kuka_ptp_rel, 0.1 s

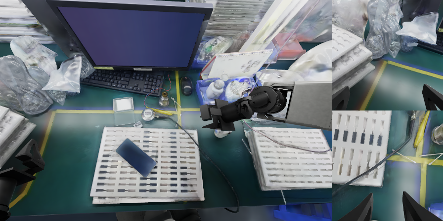R joints -6 -84 50 119 -26 -20 26, 348 -309 123, 19 44 -88, 96 -27 7, 37. L joints -31 4 3 -126 5 27 0, 444 251 195, 93 0 -37, 0 -100 -1, 89. Torso joints -240. Base. Camera 264 -91 597, 34 -19 -92, -36 -93 6

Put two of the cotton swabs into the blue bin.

R: PTP_REL {A1 -1.16, A2 1.13, A3 0.00, A4 -0.89, A5 4.04, A6 1.14, A7 3.34}
R: GRIP(34.6)
